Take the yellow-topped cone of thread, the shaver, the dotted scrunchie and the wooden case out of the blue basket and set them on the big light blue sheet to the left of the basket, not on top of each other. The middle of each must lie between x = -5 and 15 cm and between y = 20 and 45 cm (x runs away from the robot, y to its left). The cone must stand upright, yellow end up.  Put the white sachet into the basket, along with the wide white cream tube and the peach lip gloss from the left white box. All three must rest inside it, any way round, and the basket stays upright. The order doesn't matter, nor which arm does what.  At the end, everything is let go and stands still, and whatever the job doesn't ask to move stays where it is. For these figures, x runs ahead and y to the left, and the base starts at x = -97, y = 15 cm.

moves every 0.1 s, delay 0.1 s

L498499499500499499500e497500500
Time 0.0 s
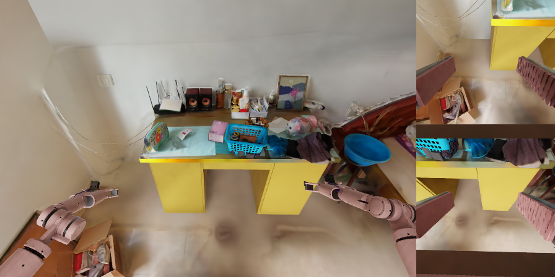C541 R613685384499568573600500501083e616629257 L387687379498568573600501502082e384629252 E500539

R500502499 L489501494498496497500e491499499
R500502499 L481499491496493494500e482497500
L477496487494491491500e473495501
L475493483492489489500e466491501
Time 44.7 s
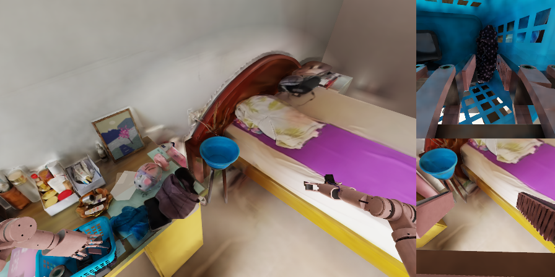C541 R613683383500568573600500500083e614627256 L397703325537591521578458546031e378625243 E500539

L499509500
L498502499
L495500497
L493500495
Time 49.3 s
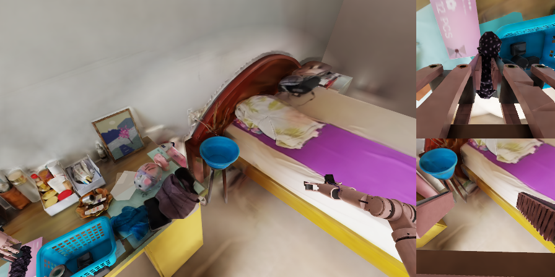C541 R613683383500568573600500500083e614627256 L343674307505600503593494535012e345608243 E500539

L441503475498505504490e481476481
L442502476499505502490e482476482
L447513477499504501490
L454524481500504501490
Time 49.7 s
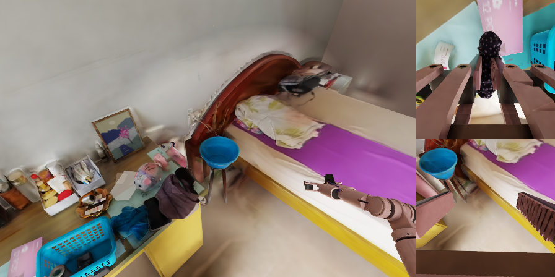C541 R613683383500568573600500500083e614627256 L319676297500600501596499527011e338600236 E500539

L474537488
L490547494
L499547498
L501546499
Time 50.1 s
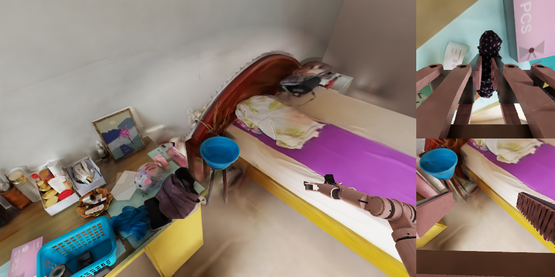C541 R613683383500568573600500500083e614627256 L308693293499600501597501525011e339601236 E500539

L502535499
L502524500
L501518501e499502507
L501516500e499501507
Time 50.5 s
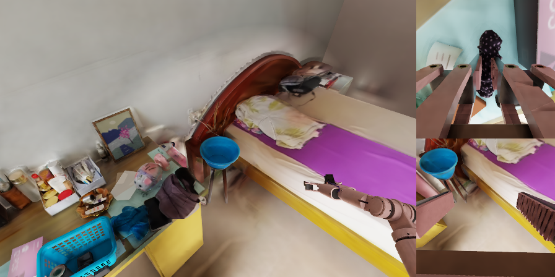C541 R613683383500568573600500500083e614627256 L308706293499600501597500525011e341605239 E500539

L500508499499500499529
L500502501500500499530
L500500501500500500524
L501500500500500500506
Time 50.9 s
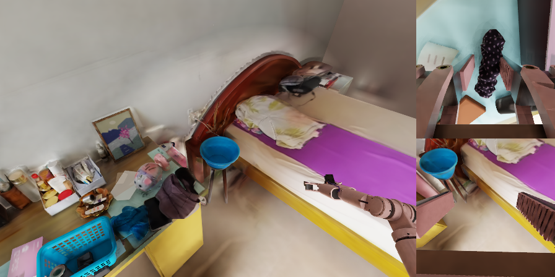C541 R613683383500568573600500500083e614627256 L308710293500600500597500525037e341605241 E500539

hold
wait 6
L500485500
L500471500
L498458499500502501500
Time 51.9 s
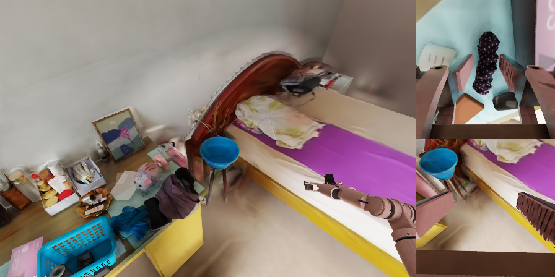C541 R613683383500568573600500500083e614627256 L310705294501600500597499525039e340604239 E500539

L499450500500504501500
L486457491500508500527
L473468482500512500527
L463484474499511501518
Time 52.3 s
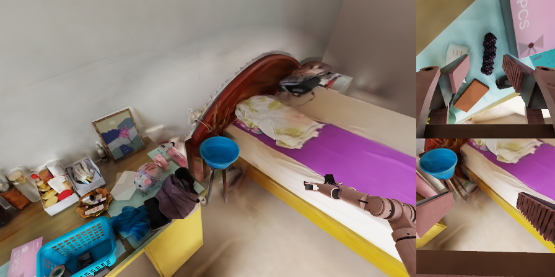C541 R613683383500568573600500500083e614627256 L306687291501600501599499515056e336597234 E500539

L458499470499509501500
L466501475500506500500
L476500483500504500500
L488500492
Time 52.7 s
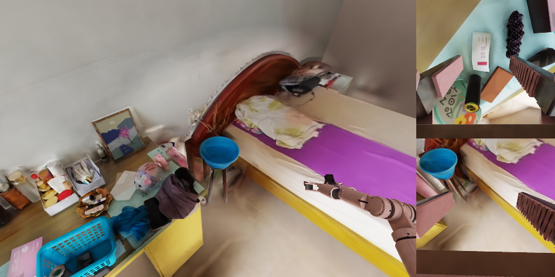C541 R613683383500568573600500500083e614627256 L291686281500600500600500502065e332590232 E500539

L497500498
hold
hold
L500514498500501500500
L500528497500503500500
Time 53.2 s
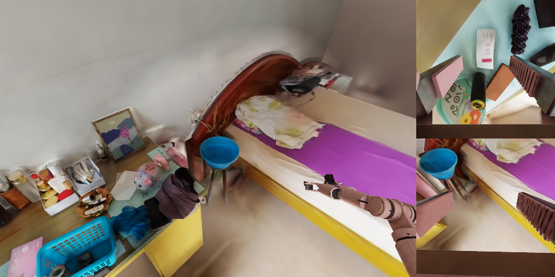C541 R613683383500568573600500500083e614627256 L289687279500600500600500500065e332590233 E500539

L501535496
L501538497500502500500
L502535499
L502530500
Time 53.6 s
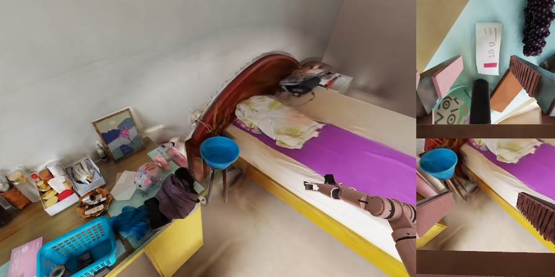C541 R613683383500568573600500500083e614627256 L288701278499600500600501497065e333594237 E500539

L501526501
L501523501
L501513501500501499460
L501503501500501499460
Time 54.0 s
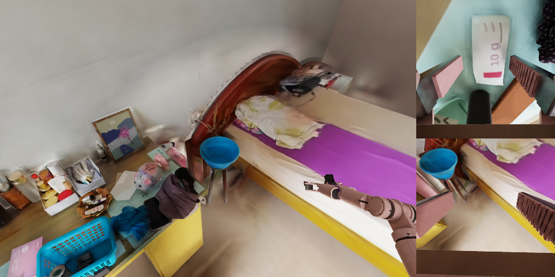C541 R613683383500568573600500500083e614627256 L288711277500600500600500497060e335598242 E500539

L500500500500500500460
L500500500500500500460
L500500500500500500460
L500500500500500500460
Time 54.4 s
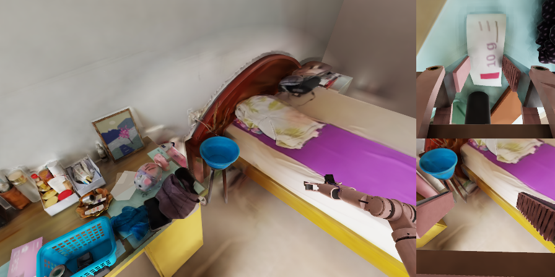C541 R613683383500568573600500500083e614627256 L289712277500600500600500496043e335598243 E500539

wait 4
L500489500
L500478500
L499464499
L499454499
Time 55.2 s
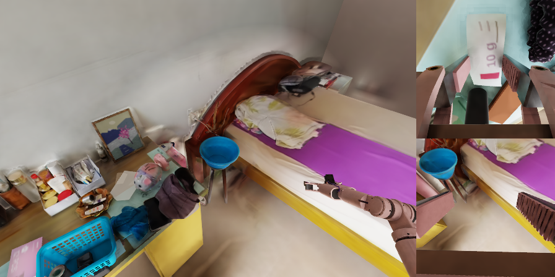C541 R613683383500568573600500500083e614627256 L289705278501600500600499496043e334596239 E500539

L498446499
L499440499
L513446505500504500490
L527454510499508499490
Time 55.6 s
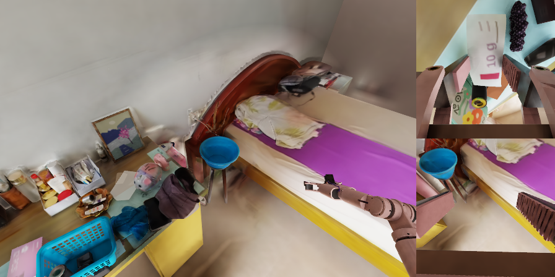C541 R613683383500568573600500500083e614627256 L291682278501600500600499495044e331588231 E500539

L542475516499512498490
L552492521499515498490
L557498521498515497490e497500505
L557499522498515497490e494499511
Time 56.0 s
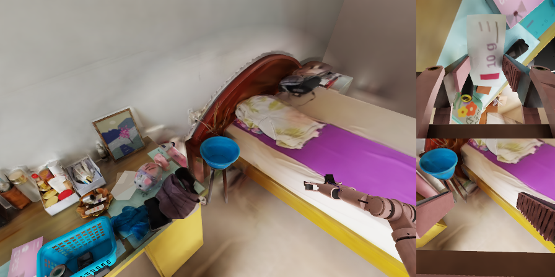C541 R613683383500568573600500500083e614627256 L310673285503600497597496477044e331586229 E500539

L556499522498516497490
L556499523498516496490
L557499523498515497490
L557498523499515497490
